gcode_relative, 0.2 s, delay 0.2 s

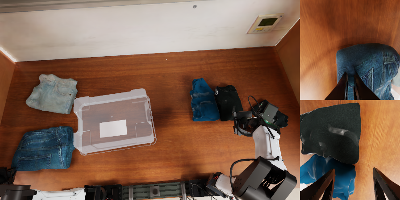R 282 -398 96, 43 3 -90, -90 -2 -43, 55. L 128 643 58, 51 3 -86, 86 1 51, 10. Camera 59 13 955, 38 -1 -92, -6 -100 -1

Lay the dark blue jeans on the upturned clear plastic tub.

T1 G91 G1 X0.0 Y0.0 Z0.0 A0.0 B0.0 C0.0 S54.8
T2 G91 G1 X1.8 Y-2.9 Z19.9 A3.5 B-1.1 C-0.9 S0.0
